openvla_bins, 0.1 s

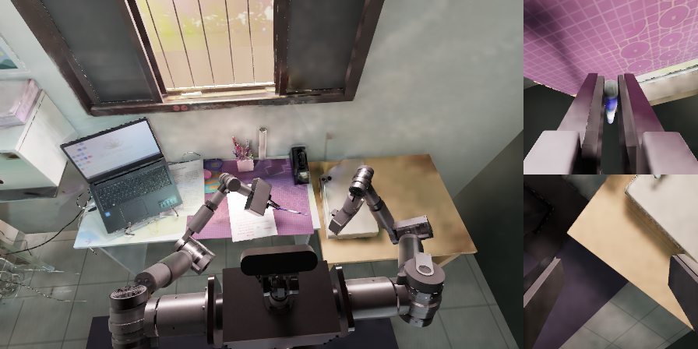R 329 221 1258, 2 56 82, 70 -60 40, 52. L 69 152 1400, 73 43 52, 27 -89 37, 6. Camera 1314, -2 -56 -83

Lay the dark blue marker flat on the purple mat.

128 128 128 128 128 128 163 128 131 130 127 128 128 2
